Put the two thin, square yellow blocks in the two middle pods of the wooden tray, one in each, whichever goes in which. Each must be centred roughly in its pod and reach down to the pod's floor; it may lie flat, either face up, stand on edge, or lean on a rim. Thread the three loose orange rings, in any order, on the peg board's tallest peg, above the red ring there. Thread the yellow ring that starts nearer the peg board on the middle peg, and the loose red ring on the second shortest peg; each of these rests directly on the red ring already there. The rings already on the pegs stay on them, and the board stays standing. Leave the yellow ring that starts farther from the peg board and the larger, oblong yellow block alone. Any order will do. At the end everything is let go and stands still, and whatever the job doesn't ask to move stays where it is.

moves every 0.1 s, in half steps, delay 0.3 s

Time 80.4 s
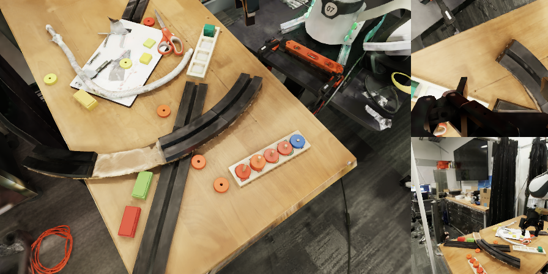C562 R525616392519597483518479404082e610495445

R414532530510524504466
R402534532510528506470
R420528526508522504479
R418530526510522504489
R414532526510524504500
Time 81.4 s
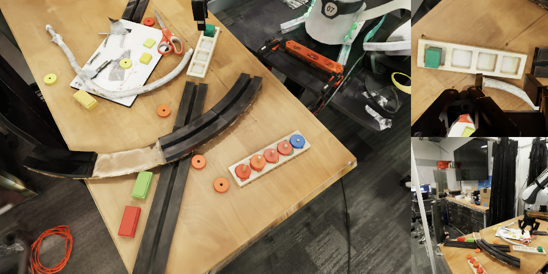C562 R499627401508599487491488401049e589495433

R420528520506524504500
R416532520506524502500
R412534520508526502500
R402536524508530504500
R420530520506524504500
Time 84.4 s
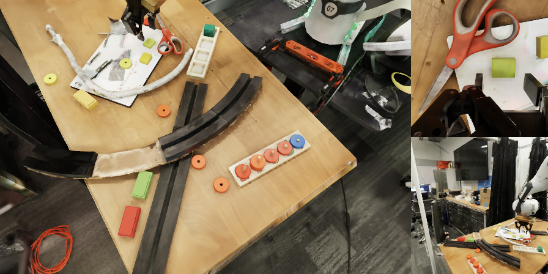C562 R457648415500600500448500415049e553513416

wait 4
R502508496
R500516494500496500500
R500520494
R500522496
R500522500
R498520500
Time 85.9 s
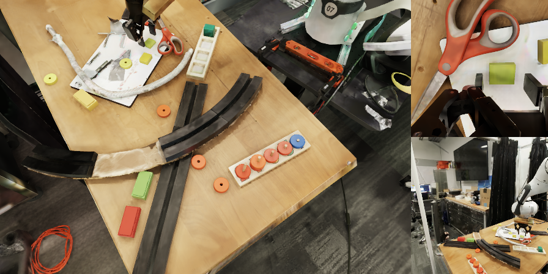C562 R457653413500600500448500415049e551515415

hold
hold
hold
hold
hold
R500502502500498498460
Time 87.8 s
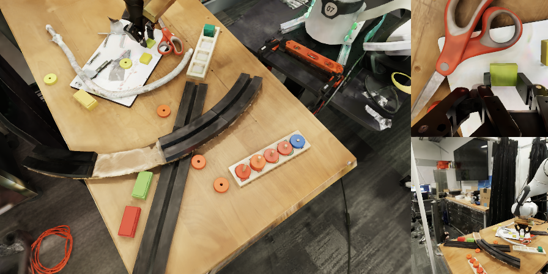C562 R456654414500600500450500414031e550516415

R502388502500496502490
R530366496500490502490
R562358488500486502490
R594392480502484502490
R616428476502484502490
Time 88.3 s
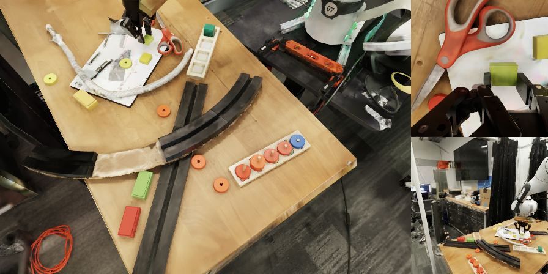C562 R455648413501600499451500413031e552514416

R624460476502486502490
R624482478502488502490
R620490478502488504490
R612494478502488506490
R608502476500488508490
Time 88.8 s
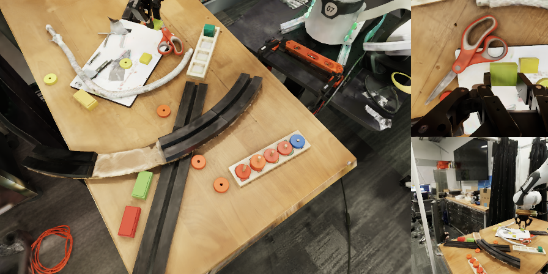C562 R468632408502600499460500408031e566503421

R606510474500488508490
R602514474498488510490
R588532476498490510490
R572542480498492510490
R556546486500494508490
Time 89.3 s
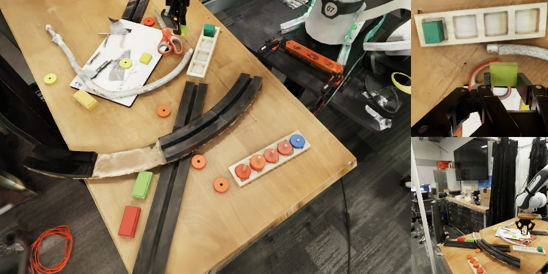C562 R486634404504600501468502405031e576499424

R540538490500496508490
R522536492500496508490
R510534494500498508490
R504534494500498508490
R502532494498498506490
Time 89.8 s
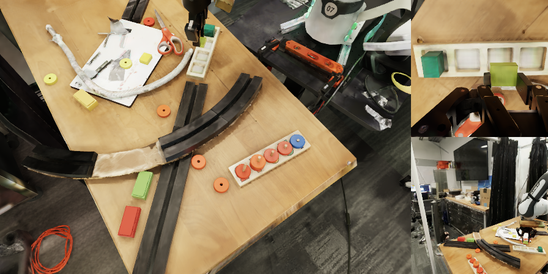C562 R497642401503600500473501404031e579498425

R500528494498498506490
R500524494498498506490
R500522494498498506490
R500520494498498506490
R498520494498500506490
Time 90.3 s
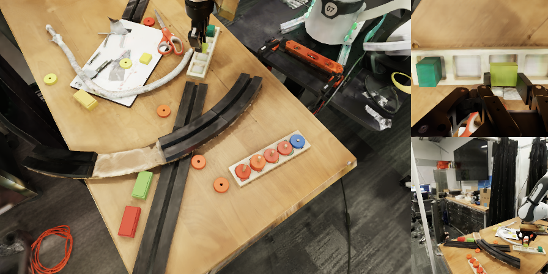C562 R498647401503600501474502403031e576499422

R498514494498500506490
R498508494498500506490
R496504494498498506490
R496500494498498508490
R496500494498500508490
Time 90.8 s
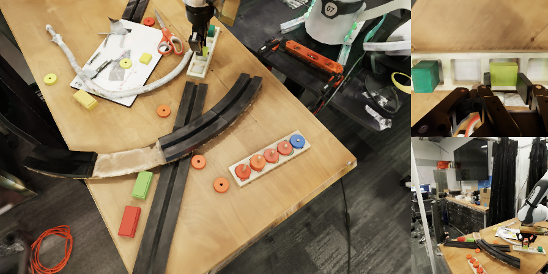C562 R498651401503600501474502403031e573500421

R496500496498500506490
hold
R504502498
R504500498
R504500498
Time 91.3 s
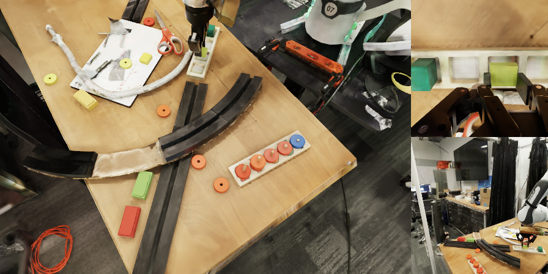C562 R497651401501600501475501403031e573500420

hold
hold
hold
hold
R498498502
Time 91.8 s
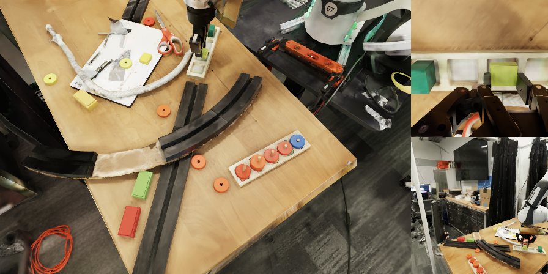C562 R498651401500600500475500403031e573500420

R494498502
R494498502
R494500502
R494504502
R494506502
R494510502
R496514502
R496518502
R496520502
R496518502
R496514500
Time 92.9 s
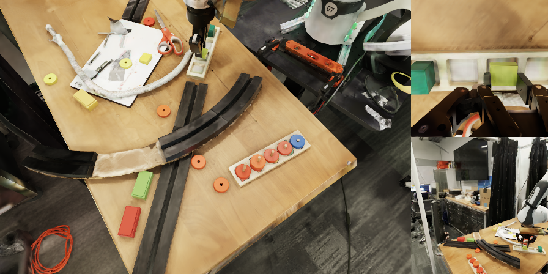C562 R498652401500600500474500403031e573501420

R496510498
R496508498
R496506498
R496506498
R494504500
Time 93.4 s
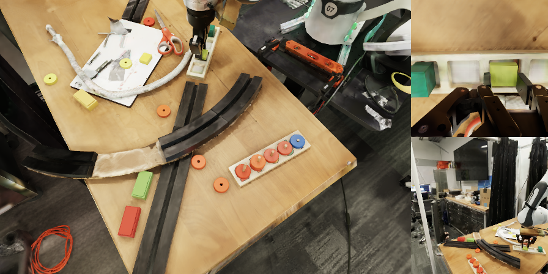C562 R498653401500600500474500403031e572501419

R494502500
R494500502
R496500502
hold
hold
hold
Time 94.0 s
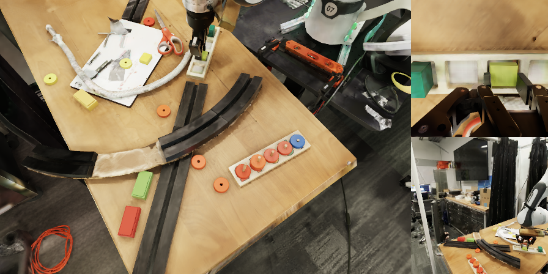C562 R498654401500600500475500403031e571502418

hold
R502500500500502500514
R502500500500502500511
R502500500500502500511
hold
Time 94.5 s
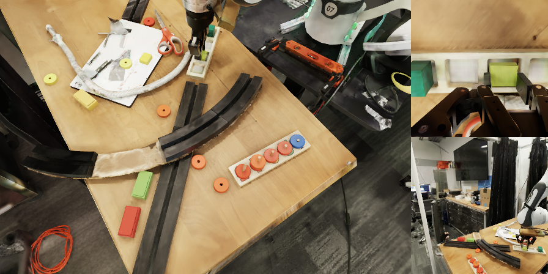C562 R497654401500600500475500403031e571502418

hold
hold
hold
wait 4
R502482500
R502464500
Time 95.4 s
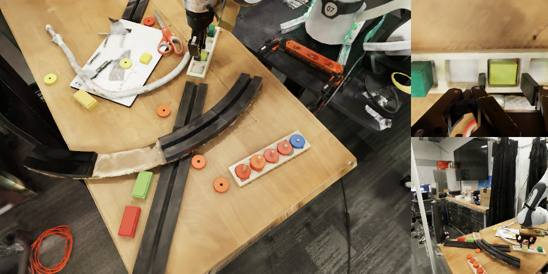C562 R497654401500600500474500403042e571502418

R482430498500494500500
R464396494500486500500
R438404492500480500500
R422424490500478498500
R414452494502474498500
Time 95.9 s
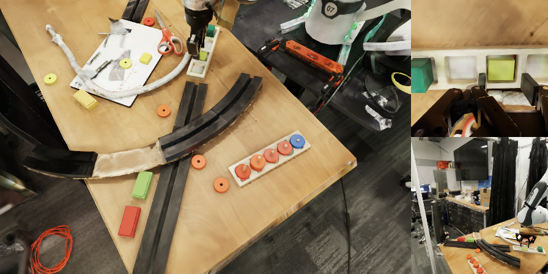C562 R496651400500600500474500403042e572501419

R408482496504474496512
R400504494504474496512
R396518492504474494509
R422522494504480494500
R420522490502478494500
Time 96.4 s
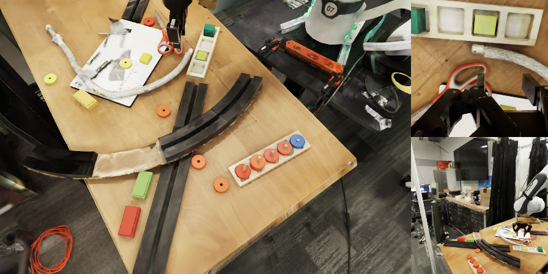C562 R482639398498600499485498401049e573501421

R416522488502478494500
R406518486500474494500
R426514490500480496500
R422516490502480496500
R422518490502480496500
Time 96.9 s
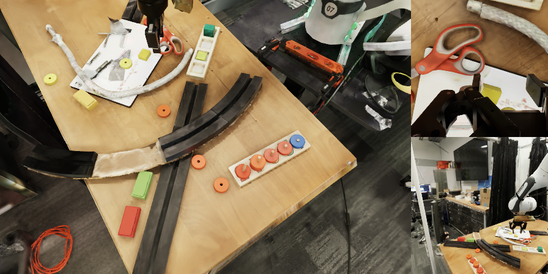C562 R467641397498600500496500400054e562507416

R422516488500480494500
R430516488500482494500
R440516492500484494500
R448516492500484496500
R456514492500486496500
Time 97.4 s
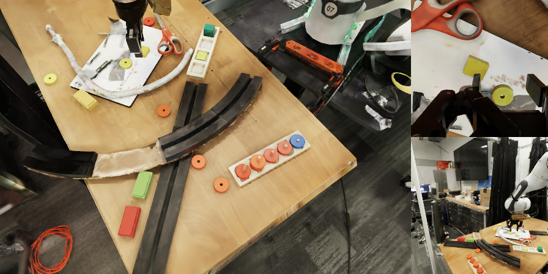C562 R454644395498600500506500400054e554513412

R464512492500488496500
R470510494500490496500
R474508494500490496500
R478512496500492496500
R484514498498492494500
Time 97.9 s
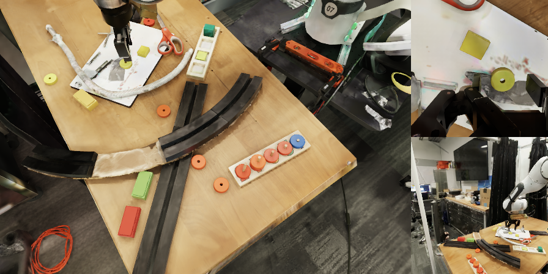C562 R446646394498600500512501401054e548519411

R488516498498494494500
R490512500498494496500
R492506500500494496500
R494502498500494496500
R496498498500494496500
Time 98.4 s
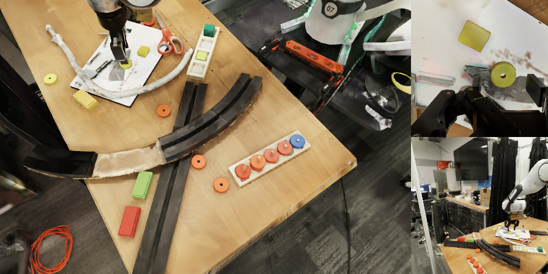C562 R443649393499600500513500401054e545522410

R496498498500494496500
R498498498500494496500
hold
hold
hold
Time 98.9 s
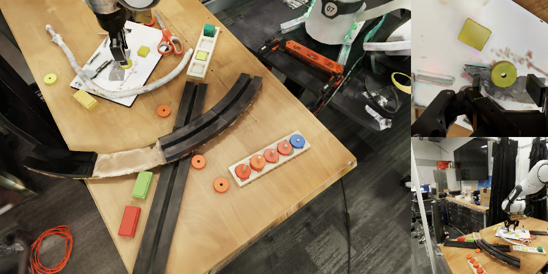C562 R443649393499600500514500401054e544523410

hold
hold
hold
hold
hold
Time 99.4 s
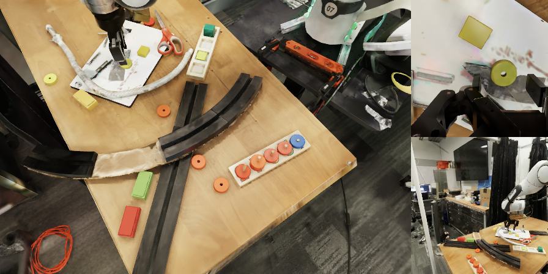C562 R442649393500600500516500401054e544523410

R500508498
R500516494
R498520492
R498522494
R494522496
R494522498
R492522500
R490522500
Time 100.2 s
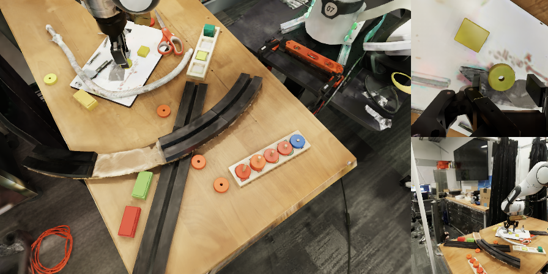C562 R443652392502600500517500401054e543524410

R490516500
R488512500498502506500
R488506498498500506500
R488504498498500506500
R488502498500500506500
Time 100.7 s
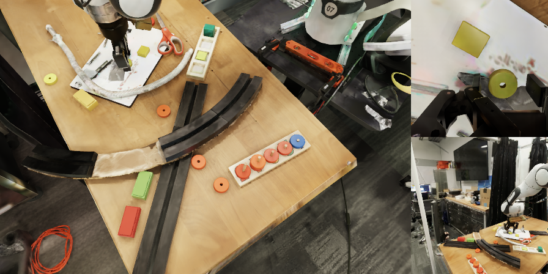C562 R444655392503600501516500401054e542526409

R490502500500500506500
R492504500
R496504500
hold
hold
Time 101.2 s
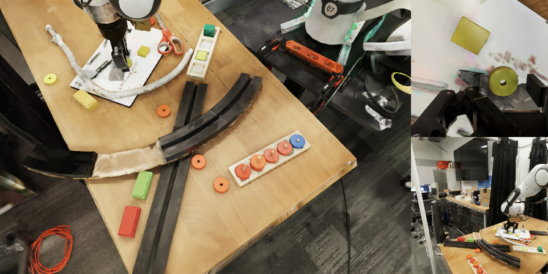C562 R442655392501600500516500401054e541526410

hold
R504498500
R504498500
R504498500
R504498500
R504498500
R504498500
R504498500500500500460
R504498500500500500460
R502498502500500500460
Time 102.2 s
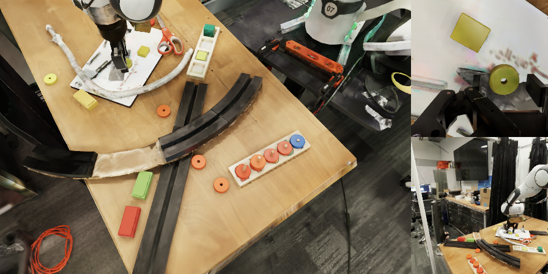C562 R442656392500600500516500401054e541527409

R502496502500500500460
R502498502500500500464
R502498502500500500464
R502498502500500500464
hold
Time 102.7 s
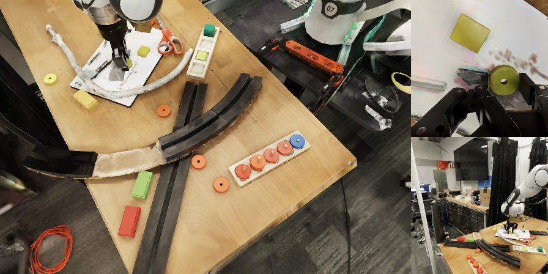C562 R442656392500600500516500401036e541527409

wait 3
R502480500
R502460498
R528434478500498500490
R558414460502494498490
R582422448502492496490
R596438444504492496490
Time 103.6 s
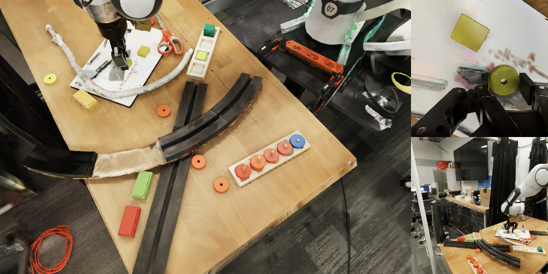C562 R442654392499600499516499401036e543525410

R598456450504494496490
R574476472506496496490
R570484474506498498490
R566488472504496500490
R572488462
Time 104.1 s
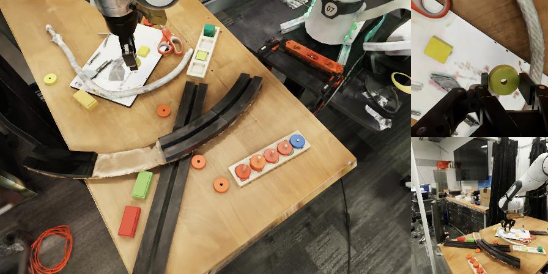C562 R454642380500600498522498402036e553515409

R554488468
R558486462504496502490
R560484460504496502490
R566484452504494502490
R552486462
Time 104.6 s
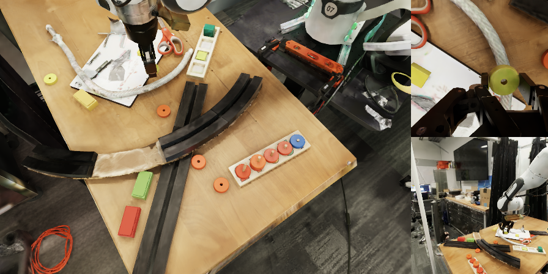C562 R467641373501600498525498403036e560510409

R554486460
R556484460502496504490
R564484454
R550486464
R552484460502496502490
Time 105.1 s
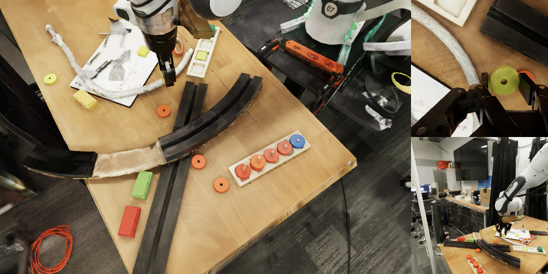C562 R478640365502600499529499404036e566507408

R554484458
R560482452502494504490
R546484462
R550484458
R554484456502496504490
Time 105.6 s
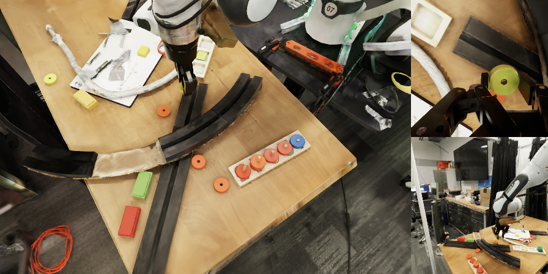C562 R490638356502600499533499406036e571504409

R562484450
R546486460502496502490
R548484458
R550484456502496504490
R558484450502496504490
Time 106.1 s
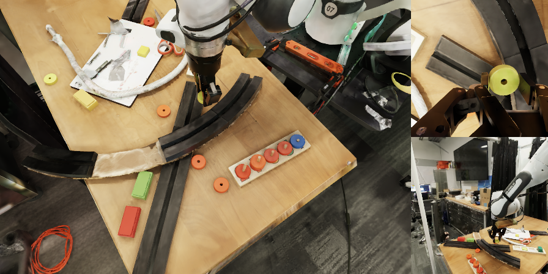C562 R502637347502600499537499407036e576502409

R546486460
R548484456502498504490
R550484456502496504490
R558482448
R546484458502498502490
